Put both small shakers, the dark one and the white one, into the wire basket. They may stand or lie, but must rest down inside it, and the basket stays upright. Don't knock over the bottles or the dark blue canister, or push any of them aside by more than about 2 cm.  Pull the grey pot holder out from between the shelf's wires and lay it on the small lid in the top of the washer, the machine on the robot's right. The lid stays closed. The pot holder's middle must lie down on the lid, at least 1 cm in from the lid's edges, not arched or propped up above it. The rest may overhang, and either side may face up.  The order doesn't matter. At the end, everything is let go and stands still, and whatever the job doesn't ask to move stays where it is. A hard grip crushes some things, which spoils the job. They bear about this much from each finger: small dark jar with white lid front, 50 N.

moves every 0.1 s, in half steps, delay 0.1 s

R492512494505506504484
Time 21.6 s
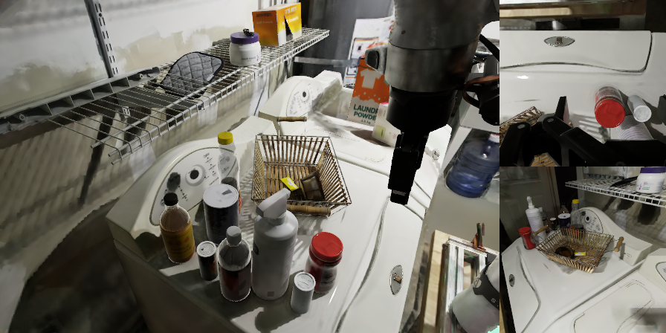C536 R563577335518598501448510415084e668518315

R483524488509510508484
R468544478516520518487
R458558471523526523500
R456568466526532526500
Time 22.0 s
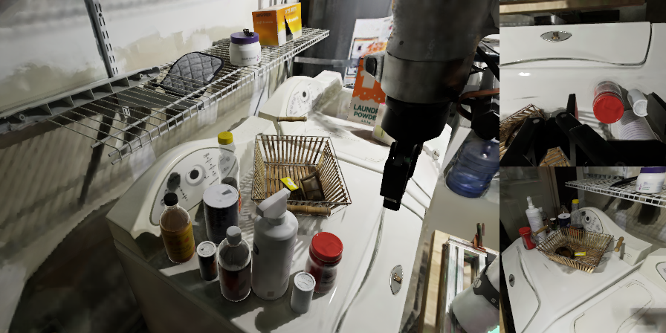C536 R559582332513599506442512419068e669519314

R457570464527534529500
R458570466528536532500
R456570470527536533500
R455570472527538533500
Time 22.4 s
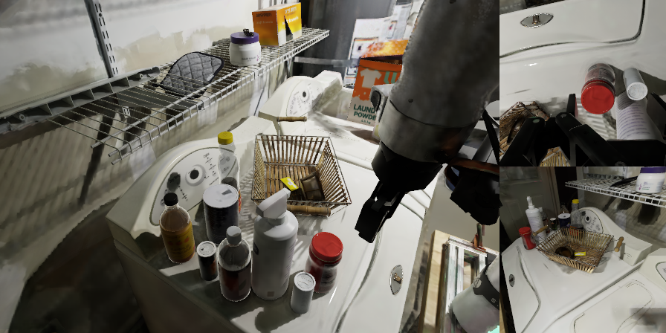C536 R551593326501598518429514431068e670521309

R455568474527538533500
R454568476526538531500
R451566477526536531500
R450568480528536532500
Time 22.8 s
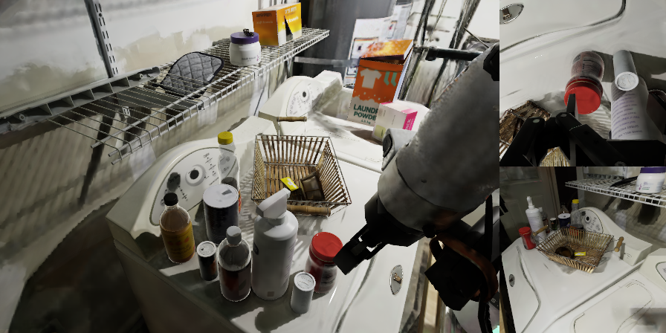C536 R544604320491594532416510446068e670524302

R446570483528536532500
R459550493521526522500
R465548506518520519500
R466544514515516515500
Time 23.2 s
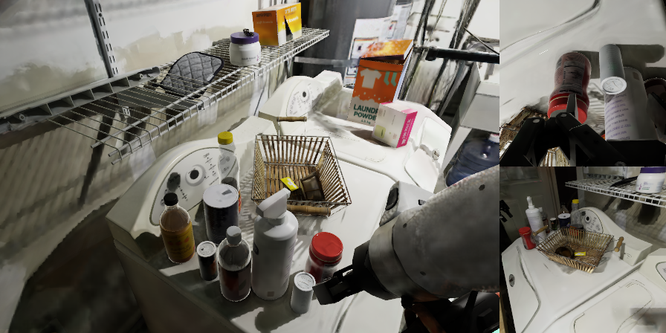C536 R539614317486589543409505460068e665526294

R467544516513514515500
R470544513510512511500
R476536511509510508500
R479528513506508507500
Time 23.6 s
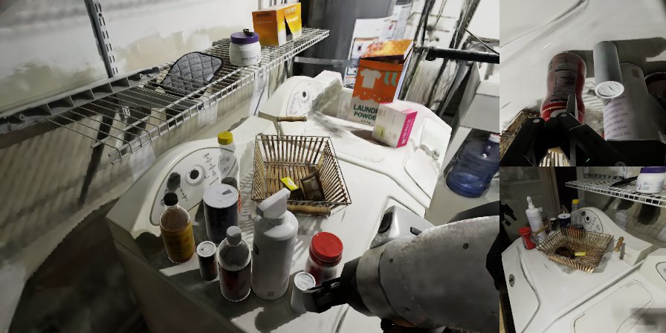C536 R536620318484586549406502465068e662528290

R482524512505504504500
R484520513
R486520511
R486520511501502503500
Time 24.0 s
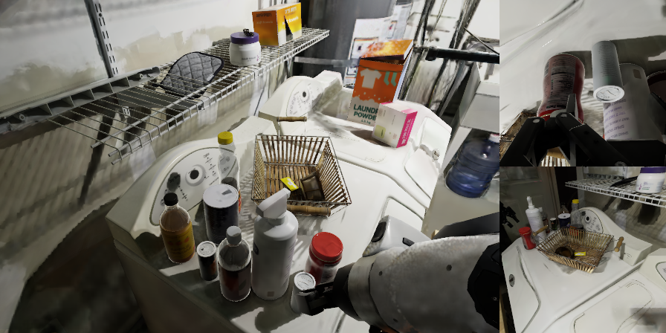C536 R534623320484584551406501467068e659528288

R486520511
R487518510
R489514506
R489508504
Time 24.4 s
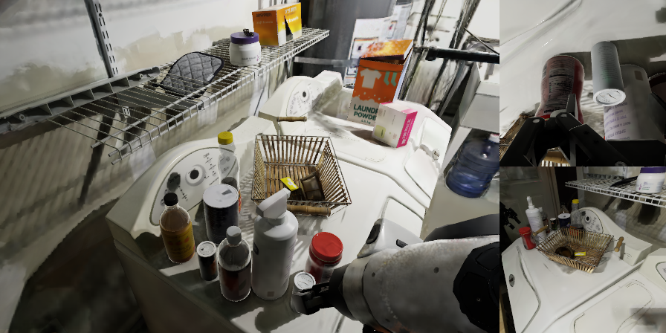C536 R534625321484584551405501468068e657528288

R490506502
R492504503
R492504503
R493504501
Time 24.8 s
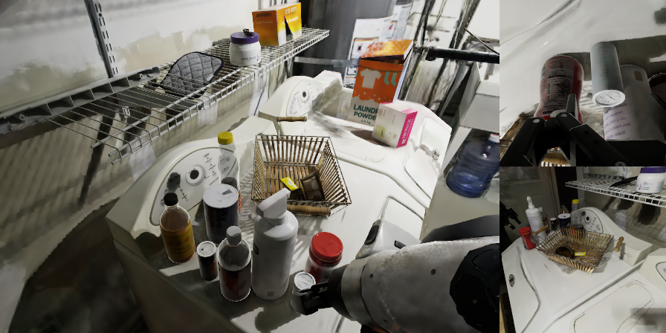C536 R533626321483584551405501468068e657528288

R496504500
hold
hold
hold
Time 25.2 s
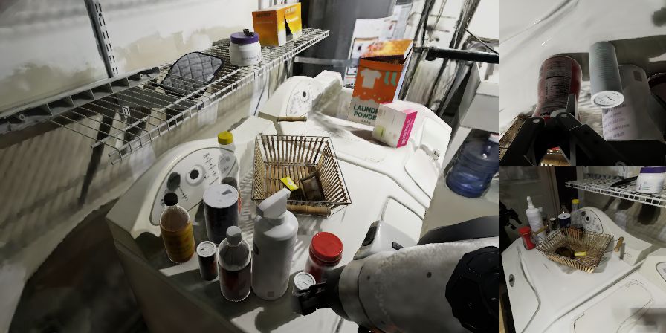C536 R533626321483584551405500468068e655527288

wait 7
R495514511
R493530521
R488544532
R491552535
R494550534
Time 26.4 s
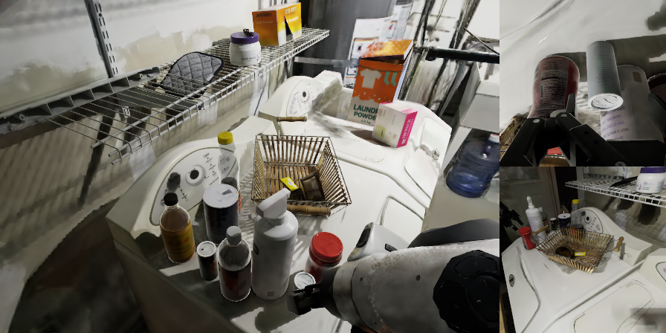C536 R531630324482584552405500468068e652527287

R497544527
R498534521
R500530515
R501526513
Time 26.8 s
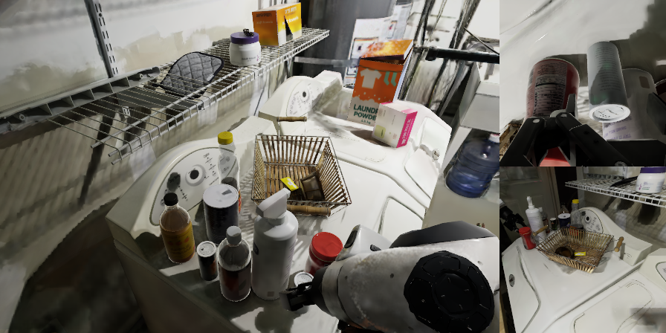C536 R529635327483584552405500468068e648527287

R501526513
R502524516
R502524516
R503522514
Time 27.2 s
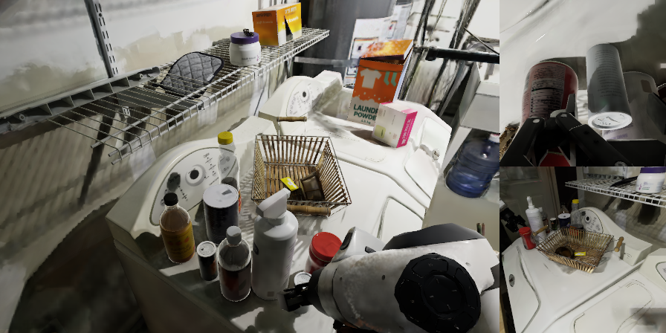C536 R529638329483584552405500468068e645527287

R504518511
R505512509
R506510507
R506508507
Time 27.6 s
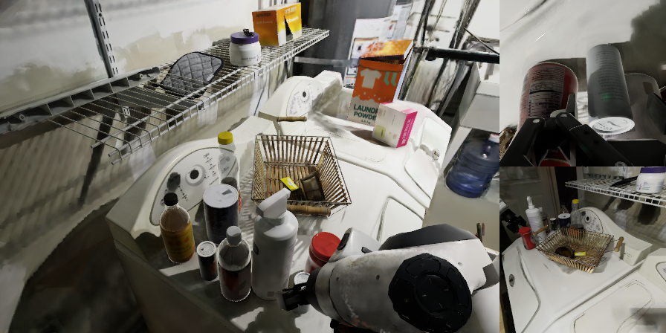C536 R528639329483584552405500468068e644527287

R507508505
R505506504
hold
hold
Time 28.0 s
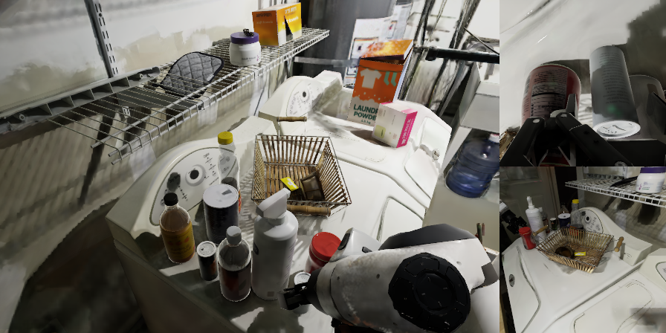C536 R529640330483584551405501468068e643527287

hold
hold
R498498499502500501460
R498498499502500501460
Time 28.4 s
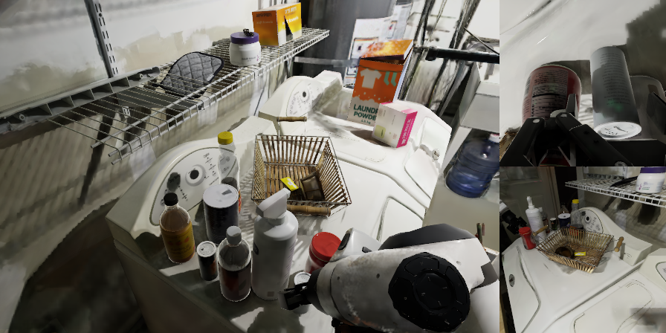C536 R529640330483584551405500468065e643527287

R498498499502500501460
R498498499502500501460
R499498502502500501460
R499498502502500501460
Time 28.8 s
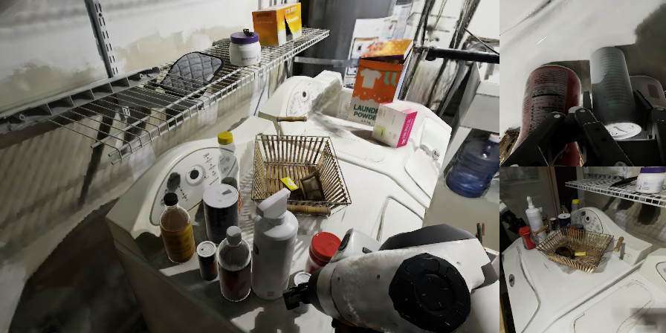C536 R529640330483584551405500468041e643527287

R499498502500500500460
R499498502500500500460
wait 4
R503472497
R509446493
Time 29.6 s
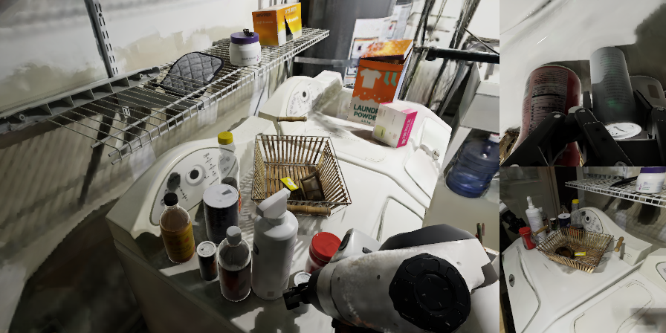C536 R529640330483584551405500468041e645526288

R515402487500496500490
R521368481501492498490
R520346478502486496490
R518338477500484496490
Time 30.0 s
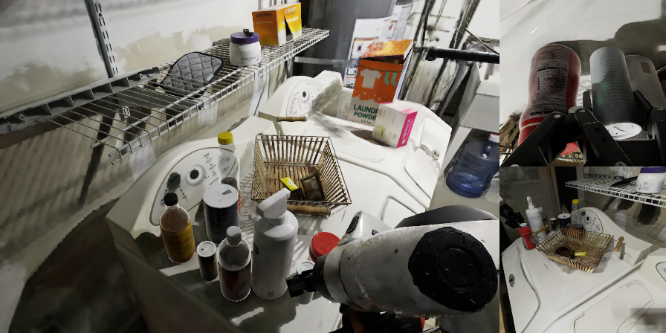C536 R530625329481584551406499466041e653526290

R525342502500482496490
R535352526500480496490
R541386551498480495490
R546418564498482495490
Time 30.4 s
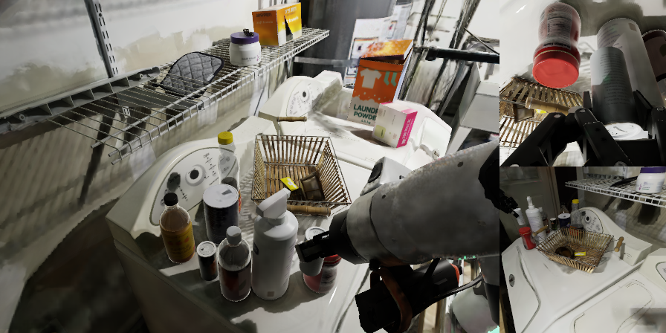C536 R531602332476583550409498459041e665528292

R548446571498484495490
R543472551499488493490
R542482555499488493490
R541486561501486494490
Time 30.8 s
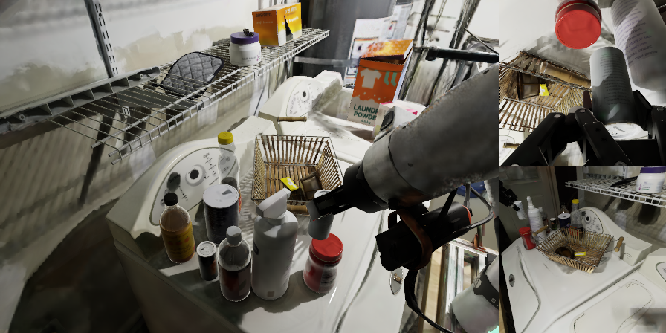C536 R536594342474583549411499455041e672529294

R544484576500484496490
R535488559499486497490
R535492561499486497490
R533496564499486497490
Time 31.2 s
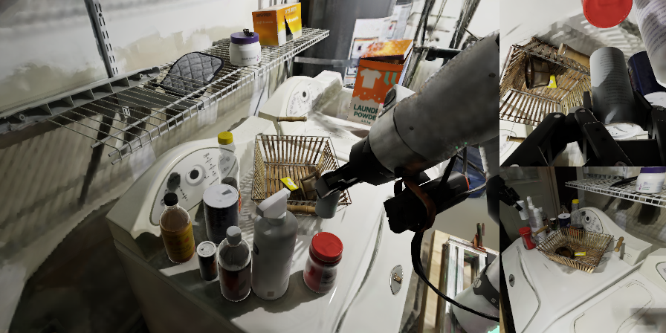C536 R540592353474584548412500452041e675530295

R535496576501484498490
R529500558501486498490
R529500563501486498490
R530500566501486498490
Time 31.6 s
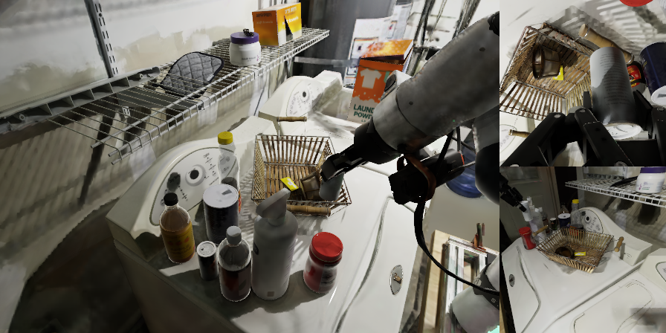C536 R544591364472584547414500448041e677530296

R534498578500486500490
R529500565498488499490
R529502569499488497490
R527502573501486498490
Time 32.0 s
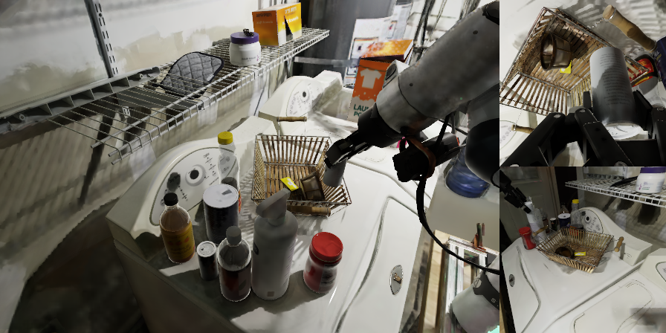C536 R548590375470584545416500445041e677530297

R530502583501486498490
R524504565501488498490
R521508568499488497490
R516512573499486497490
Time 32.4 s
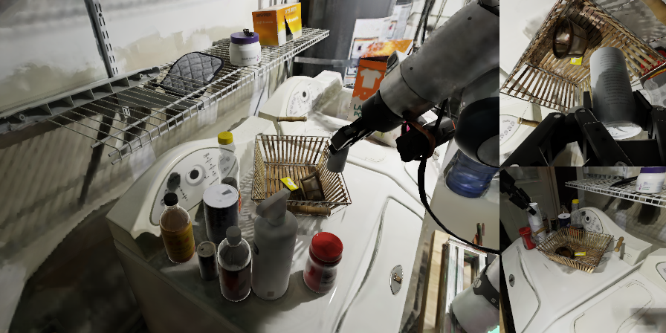C536 R552589385468584545418500443041e677529299

R517512586499486497490
R512514568499488497490
R508518573500488496490
R504520576500488496490
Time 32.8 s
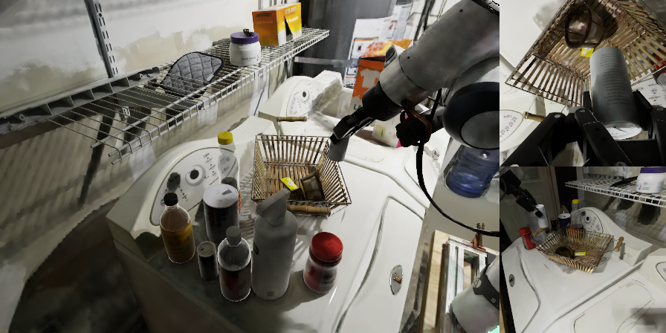C536 R555590397466583544420500440041e674526302

R503520589499486497490
R499516572497488497490
R491520577497488497490
R483524580500490496490
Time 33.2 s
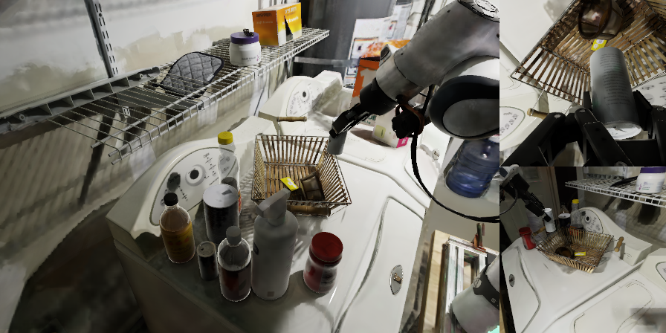C536 R557592408465583542423499437041e670522308

R480530592500488496490
R483528575500490496490
R473538573498492495490
R462544573500492496490
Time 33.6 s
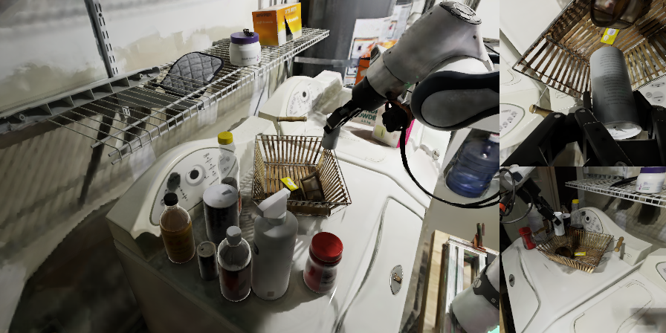C536 R555595418464583541424499435041e663517316

R453550578500492496490
R461542564500492496490
R457550564500492496490
R453554563500492496490
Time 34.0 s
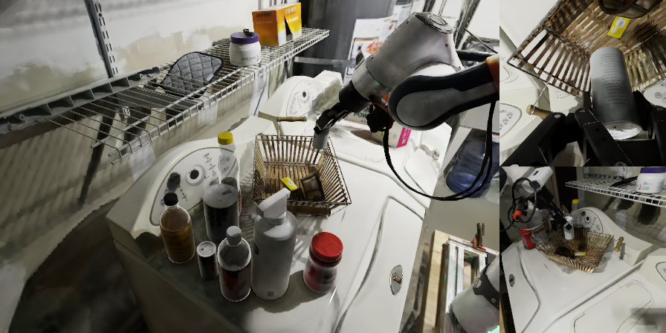C536 R551601427463584541425500434041e654514325

R447562566499492497490
R455552553499494497490
R459564545499494497490
R459574539499494497490
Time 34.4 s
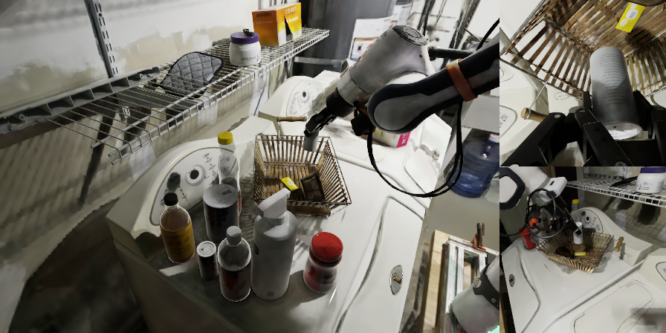C536 R546609435463584541426500433041e645512334

R463586536499494497490
R470570528499494497490
R476574520
R481572514
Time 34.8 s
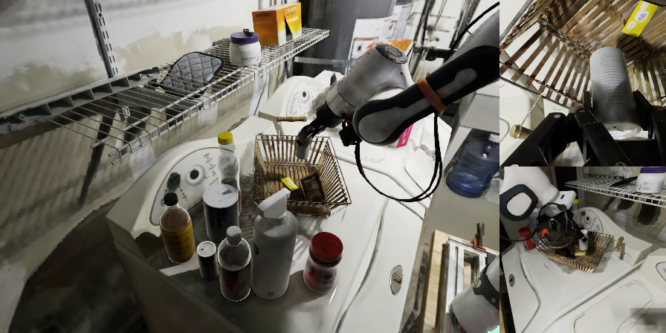C536 R542619438463584540426500432041e637513342

R485570509
R491566507
R493556506
R496546505
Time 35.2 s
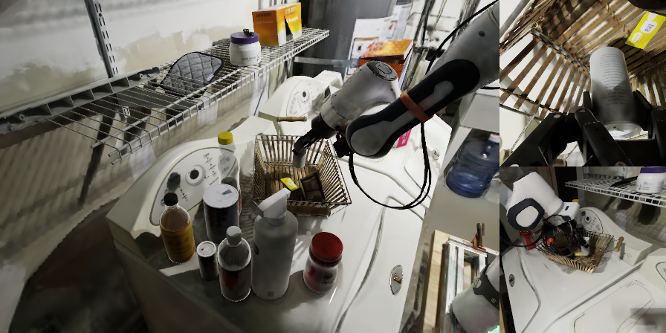C536 R541628439463584539427500432041e631514348

R498538504
R499530502
R499528502
R499526502
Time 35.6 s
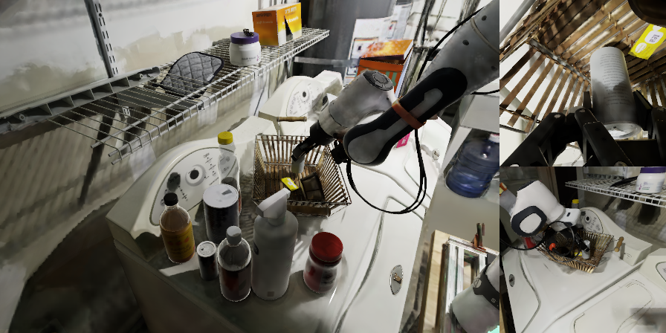C536 R541633439463584539428500431041e628515351

R500526500
R500528500
R498522499
R499516497
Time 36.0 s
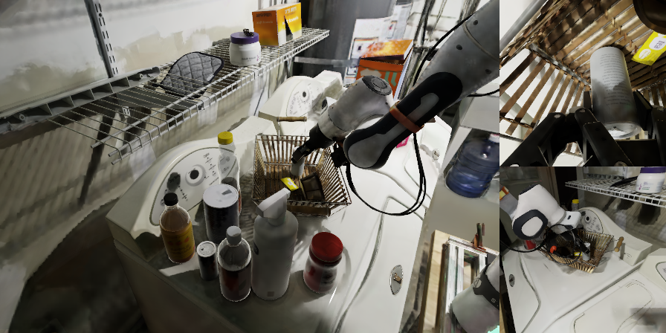C536 R541636440463584539428501431041e626516352

R497510497
R497506497
R497506497
R497506497
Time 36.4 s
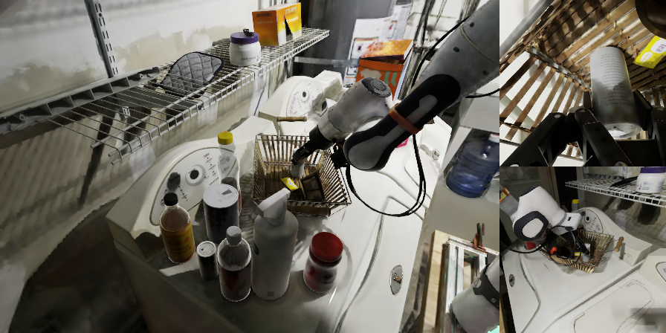C536 R541636440463584539428501431041e626516353

R497506497
R499506497
hold
hold
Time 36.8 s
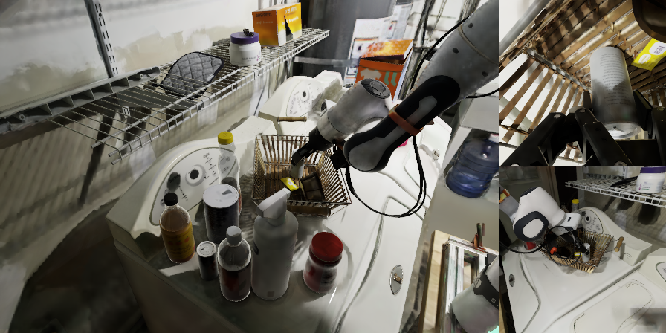C536 R541637439463584539428501431041e625516353

hold
hold
hold
R500498500500500500523
R500498500500500500523
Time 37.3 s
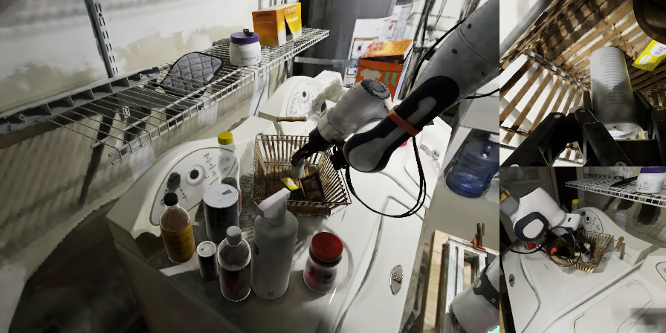C536 R541637439463584539428501431041e625516353

R500498500500500500523
R500498500500500500517
R500500500500500500508
hold
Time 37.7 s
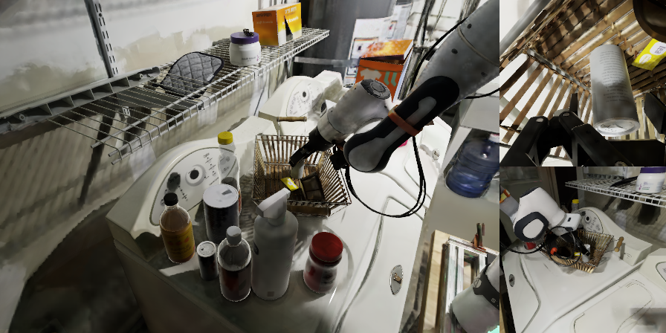C536 R540637439463584539428501431064e626516353

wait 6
R504476495
R508450491
R505416469495502496500
R499390447492502492500
R484392427487504490500
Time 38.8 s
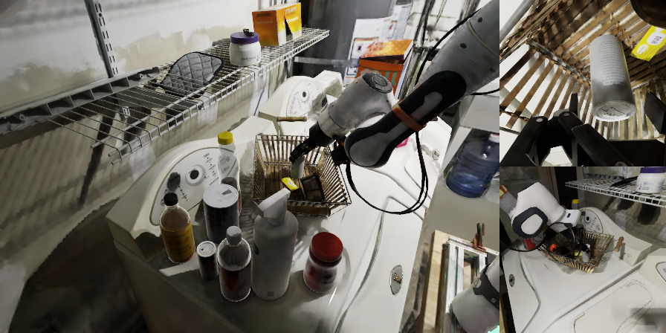C536 R540629438464585539427501431064e630514349

R471406416485504489500
R465430415483506488500
R462448418483506488500
R457458423482506486500
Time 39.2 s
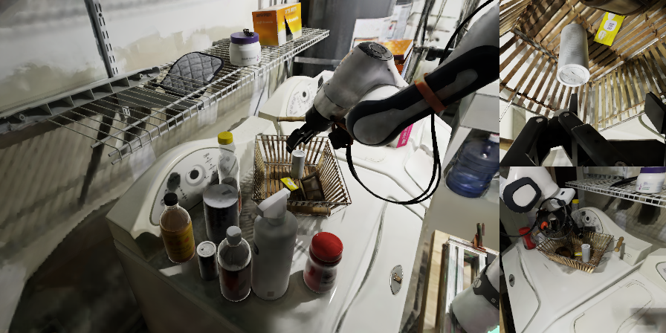C536 R534616427468588534426500433064e637512340

R455462424482508486500
R450462424481508488500
R447462420480508487500
R446462418479508489500
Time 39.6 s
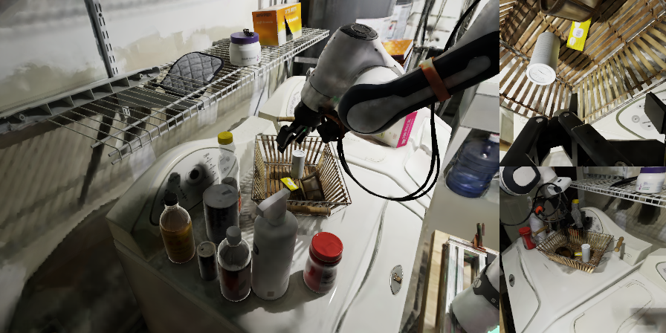C536 R527610416475592529424500435064e638512337

R443464416477506488500
R441470415477506488500
R436476416478506486500
R432482416478506486500
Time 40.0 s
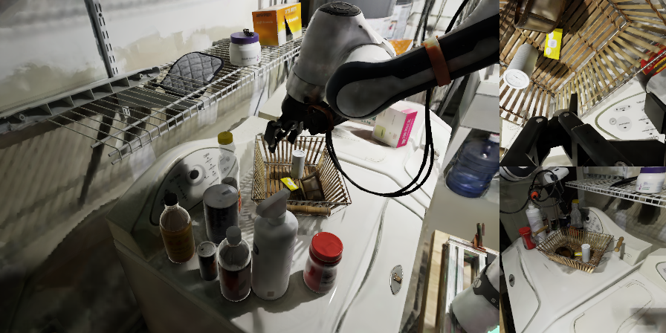C536 R520603405481595523422500438064e636512337

R428488414476506485500
R428490414475506487500
R426494414473508486500
R424498413473508486500
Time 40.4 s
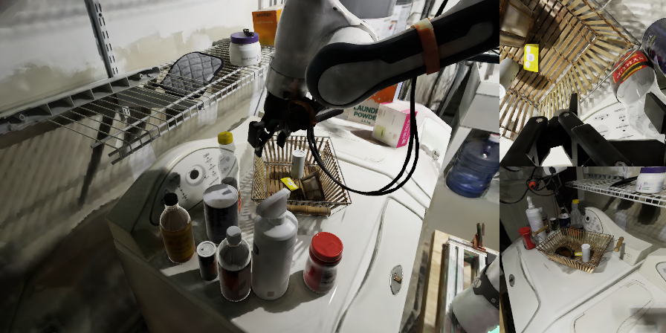C536 R513600395487598517420500440064e631513338

R423498410473506486500
R422502409473506486500
R422506409474506484500
R422508407474506484500
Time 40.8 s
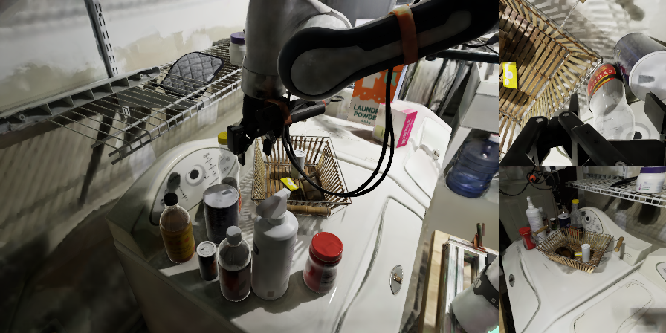C536 R502599383494599509417500444064e621515342

R422512407473506486500
R421512407473504486500
R422512407473504486500
R423516406473504486500
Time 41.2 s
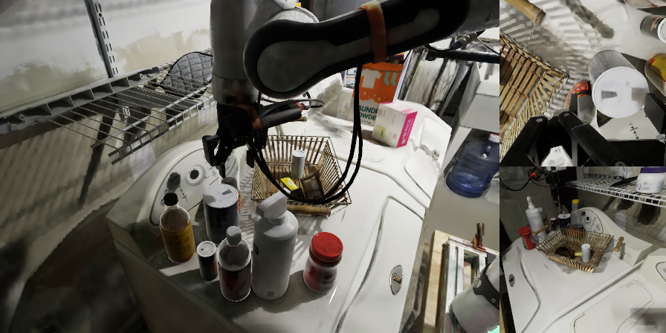C536 R493600372500600501415500447064e610520345

R423518406473506486500
R424522404475506487500
R434536415477504488500
R447546427481502489500
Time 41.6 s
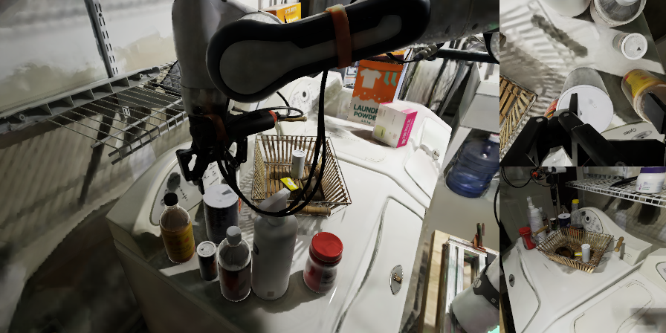C536 R483603361504600494413501450064e600525347

R461550439482502490500
R470546448483500493500
R479534454485500494500
R485526459486500496500
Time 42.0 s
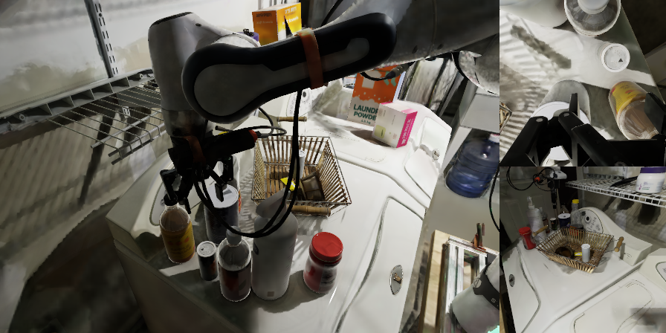C536 R478611357507599490413502451064e593530348

R490520463486500496500
R493518466488500497500
R495518467487500499500
R493518466489500500500
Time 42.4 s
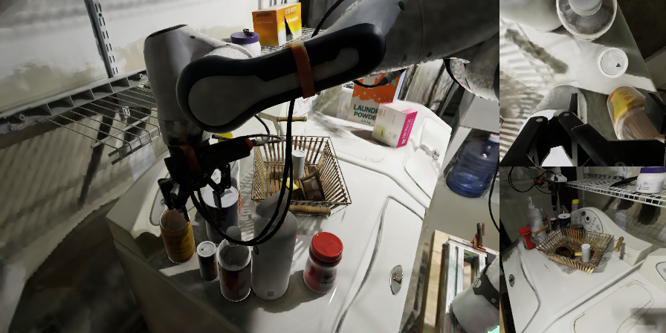C536 R478614356509599489413503451064e591532349

R492520468489500500500
R492520468489500500500
R494516469491498500500
R496512470491498500500
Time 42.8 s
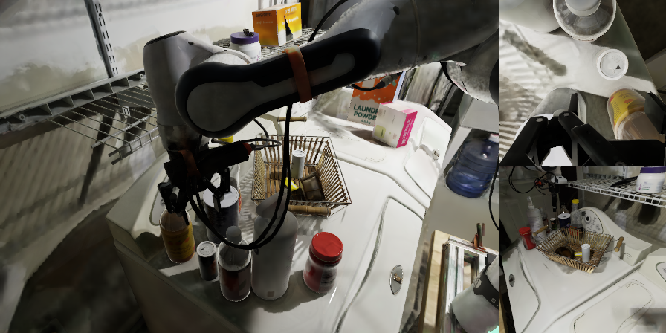C536 R478616355509599489413503451064e590532349

R495506472491498500500
R497504472491500500500
R497504472491500500500
R497504477491500500500
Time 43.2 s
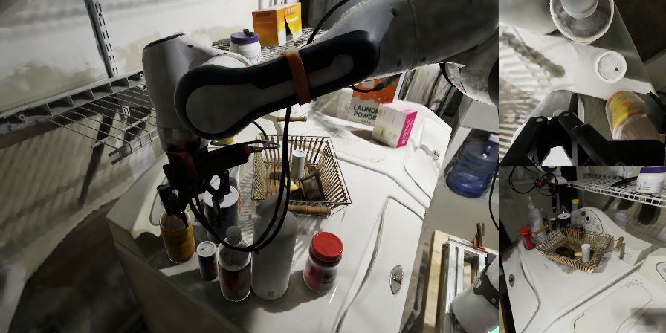C536 R477616353509599487413502451064e590533349

R498504484493498501500
R499504493
hold
hold
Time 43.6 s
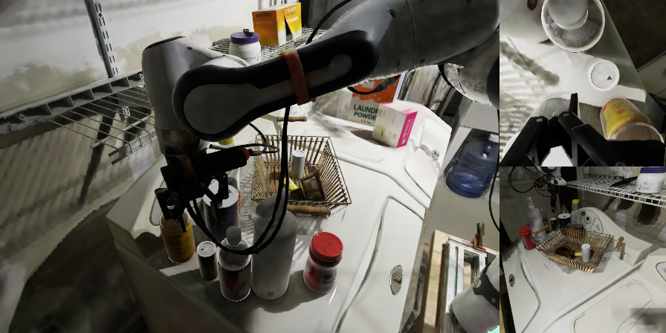C536 R477617351509598485413500452064e590533349

hold
hold
R503500503
R503500503
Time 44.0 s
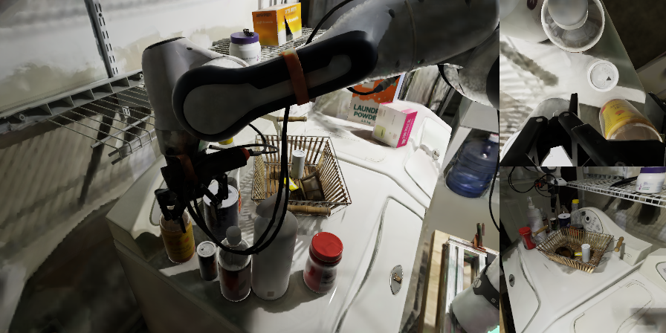C536 R477617351509598484413500450064e590533349

hold
hold
hold
hold
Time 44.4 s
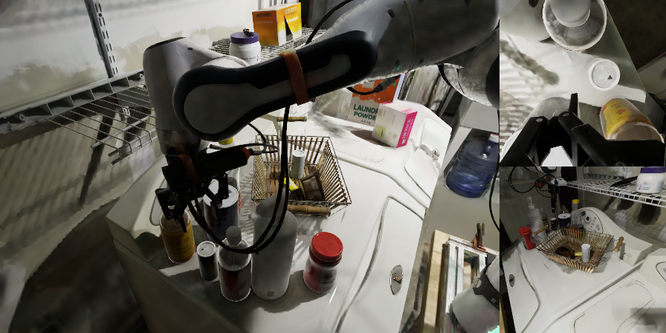C536 R477617352509598484413500450064e590533349

hold
R505524493
R507550488
R511572485
R512578483
R511570485
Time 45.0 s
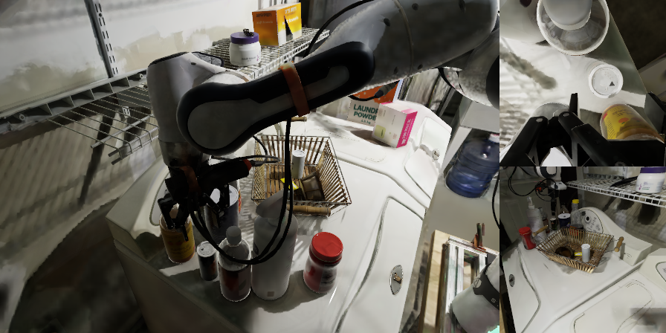C536 R478625350509598484413499450064e590533349

R507558488499502497500
R504540491
R499532493
R496526494
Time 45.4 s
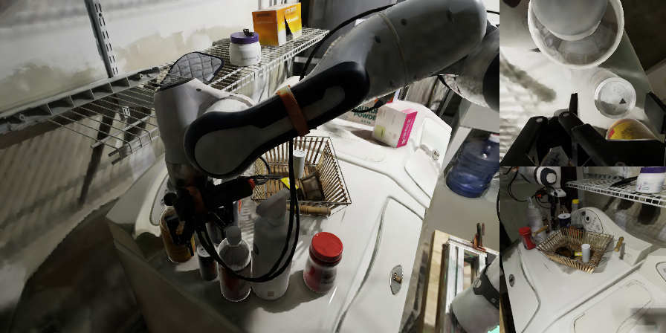C536 R479633348510598484413500450064e589534349

R496524494
R497524492
R497524492
R497524492
